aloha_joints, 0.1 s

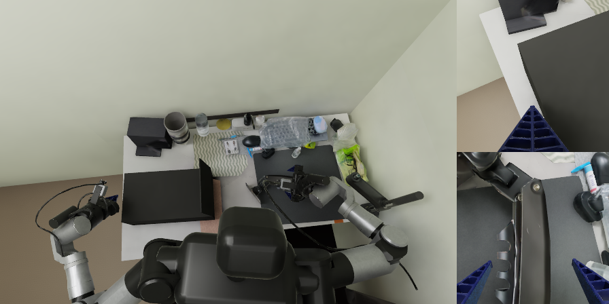R joints -30 -74 48 -110 -69 40 -139, 374 -235 83, 31 41 -86, 95 -6 31, 100. L joints 37 48 45 -107 90 63 133, 242 522 177, 62 -15 -77, -23 -97 0, 0. Camera 50 22 1359, 34 2 -94, 6 -100 0
[0.651, 0.837, 0.778, -1.862, 1.577, 1.096, 2.323, 0.00, -0.528, -1.294, 0.835, -1.913, -1.208, 0.703, -2.431, 0.97]

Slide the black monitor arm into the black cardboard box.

[0.651, 0.837, 0.778, -1.862, 1.577, 1.096, 2.323, 0.00, -0.545, -1.213, 0.861, -1.840, -1.165, 0.703, -2.435, 0.98]
